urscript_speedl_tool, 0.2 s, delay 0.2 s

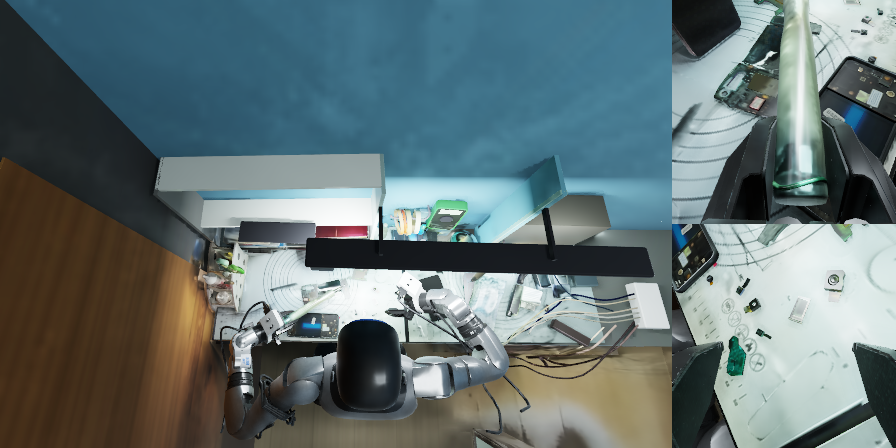R 152 1037 133, -70 71 7, 50 42 76, 71. L -144 1044 93, 76 48 45, 52 -2 -85, 22. Camera 1105, -2 94 35, 100 2 0

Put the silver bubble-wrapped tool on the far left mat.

speedl(in_tool([-0.089, 0.091, -0.077, -0.69, 0.12, 0.36]), a=5) # right
rq_move(0) # right
speedl(in_tool([-0.051, -0.091, -0.070, 0.82, 0.02, -0.42]), a=5) # left
rq_move(236) # left
